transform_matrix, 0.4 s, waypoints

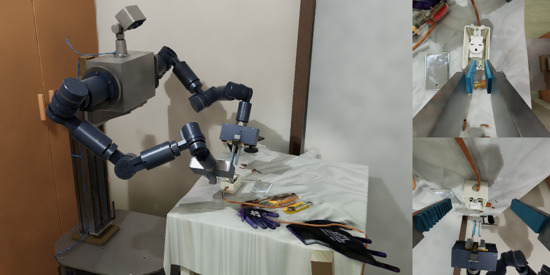R 481 -94 85, 4 73 -69, -100 1 -4, 92. L 496 49 103, -5 -45 -89, -100 4 3, 13. Camera 994 -1677 871, -32 88 -34, 94 34 0
right matrix: 0.022 -0.999 0.038 0.481 -0.688 0.012 0.725 -0.094 -0.725 -0.042 -0.687 0.085; gripper: 0.092
left matrix: -0.019 -0.999 -0.045 0.496 -0.892 0.037 -0.451 0.049 0.452 0.032 -0.891 0.103; gripper: 0.013

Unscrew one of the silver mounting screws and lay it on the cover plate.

right matrix: -0.059 -0.996 0.065 0.485 -0.650 0.087 0.755 -0.089 -0.758 0.002 -0.652 0.085; gripper: 0.091
left matrix: -0.171 -0.982 -0.077 0.497 -0.887 0.188 -0.422 0.045 0.428 -0.004 -0.904 0.099; gripper: 0.011
